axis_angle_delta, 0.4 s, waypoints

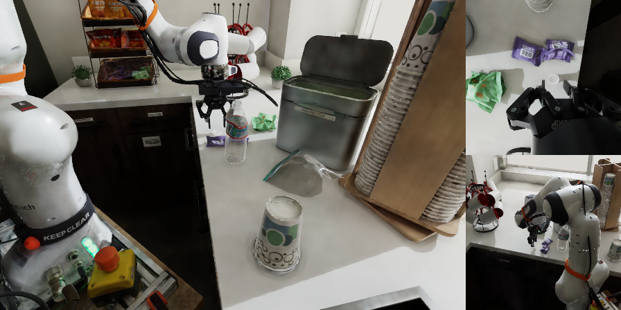R 522 -14 34, 0 -1 -100, -70 71 -1, 51. Camera -64 -502 407, 68 48 -55, 58 -81 0

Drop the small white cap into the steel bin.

position: -0.6 0.0 -3.0; rotation: 0.95 -0.14 -0.29 0.6; gripper: 5.2
